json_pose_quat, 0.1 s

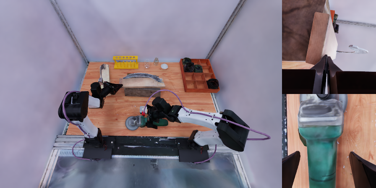R 141 -18 71, 0 72 -69, 100 1 0, 87. L 391 189 125, 80 -57 -20, 16 -12 98, 0. Camera -116 13 857, 51 2 -86, 2 -100 -2
{"right": {"position": [0.141, -0.018, 0.071], "rotation": [0.277, -0.648, -0.653, -0.277], "gripper": 0.087}, "left": {"position": [0.391, 0.189, 0.125], "rotation": [0.561, 0.691, 0.353, 0.289], "gripper": 0.000}}

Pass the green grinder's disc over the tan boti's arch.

{"right": {"position": [0.137, -0.023, 0.046], "rotation": [0.274, -0.655, -0.651, -0.270]}, "left": {"position": [0.382, 0.190, 0.097], "rotation": [0.534, 0.710, 0.382, 0.252]}}
